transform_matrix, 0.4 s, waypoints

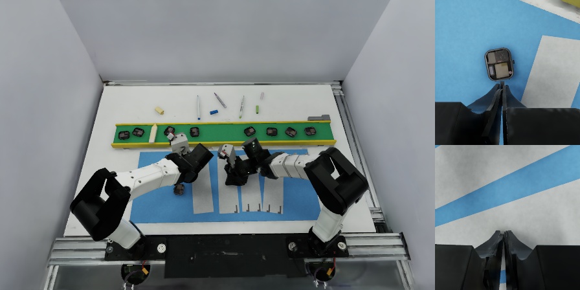R 242 -11 22, 5 76 -64, 92 -28 -26, 0. L 273 161 64, 62 29 -73, 36 -93 -6, 3. Camera -162 26 962, 52 0 -86, -1 -100 -1
right matrix: 0.377 0.925 0.053 0.242 0.583 -0.281 0.763 -0.011 0.720 -0.256 -0.645 0.022; gripper: 0.000
left matrix: 0.693 0.365 0.621 0.273 0.230 -0.929 0.289 0.161 0.683 -0.058 -0.728 0.064; gripper: 0.003

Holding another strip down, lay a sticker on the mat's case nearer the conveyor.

right matrix: 0.392 0.919 0.044 0.240 0.593 -0.289 0.751 -0.013 0.703 -0.268 -0.659 0.017
left matrix: 0.659 0.393 0.641 0.300 0.274 -0.920 0.282 0.175 0.700 -0.010 -0.714 0.068; gripper: 0.000
